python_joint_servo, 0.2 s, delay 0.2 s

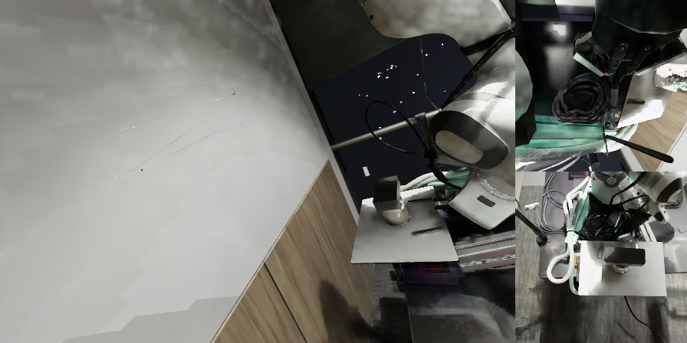R joints 35 18 5 -171 -91 135 41, 205 16 32, 37 -59 -72, 92 17 34, 18. Camera 238 599 437, 60 -78 -17, -76 -48 -45
arm.servo_j([0.612, 0.307, 0.088, -2.978, -1.591, 2.357, 0.720])
arm.gripper.move(0.018)

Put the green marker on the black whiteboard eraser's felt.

arm.servo_j([0.627, 0.263, 0.116, -2.988, -1.487, 2.363, 0.646])
arm.gripper.move(0.000)
